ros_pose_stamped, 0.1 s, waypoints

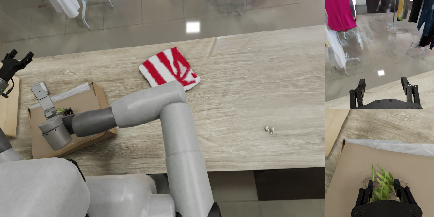R 321 262 164, 42 49 -76, 51 -82 -25, 43. L 563 412 226, 93 -25 -27, -25 -97 5, 72. Camera 124 -220 865, 26 11 -96, -3 -99 -12
right_pose: {position: {x: 0.3206, y: 0.2618, z: 0.1635}, orientation: {x: -0.912, y: -0.219, z: -0.279, w: 0.204}}
right_gripper: {position: 0.0429}
left_pose: {position: {x: 0.5626, y: 0.4120, z: 0.2261}, orientation: {x: 0.793, y: -0.085, z: 0.596, w: 0.093}}
left_gripper: {position: 0.0724}

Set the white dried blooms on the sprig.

right_pose: {position: {x: 0.3203, y: 0.2518, z: 0.1935}, orientation: {x: -0.912, y: -0.220, z: -0.283, w: 0.201}}
right_gripper: {position: 0.0438}
left_pose: {position: {x: 0.5628, y: 0.4111, z: 0.2256}, orientation: {x: 0.793, y: -0.085, z: 0.597, w: 0.093}}
